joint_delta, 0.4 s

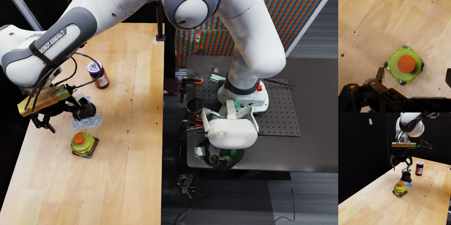R joints 10 36 6 -85 22 112 60, 626 259 179, -25 36 -90, 82 57 0, 84. Camera 248 536 884, 3 -45 -89, -100 -8 0

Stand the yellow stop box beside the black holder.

R502497498498501501499501
